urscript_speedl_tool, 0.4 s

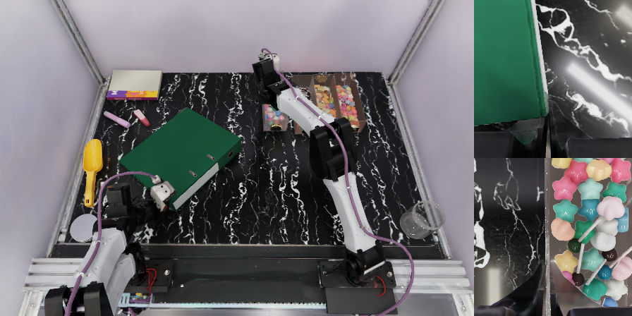R 81 864 762, -3 66 75, 100 3 1, 2. L -214 922 360, 64 57 52, 63 -1 -77, 2. Camera 949, -1 86 51, 100 2 0

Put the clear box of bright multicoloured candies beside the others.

speedl(in_tool([0.009, 0.006, 0.013, 0.00, 0.01, 0.01]), a=5) # right
rq_move(255) # right
speedl(in_tool([0.000, 0.000, 0.000, 0.00, 0.00, 0.00]), a=5) # left
rq_move(255) # left
